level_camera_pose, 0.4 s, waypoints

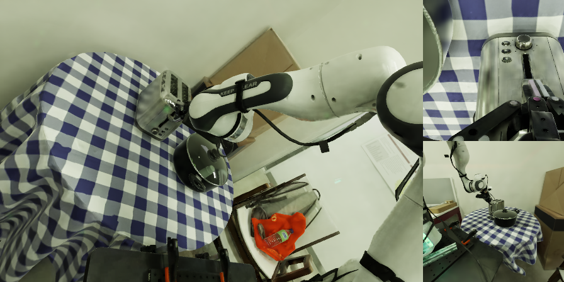R 289 441 687, -3 92 38, -100 0 -9, 0. Camera 612, 49 46 74, 68 -73 0
R572610422497592538400500491000

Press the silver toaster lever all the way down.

R572616424496592540400500490000
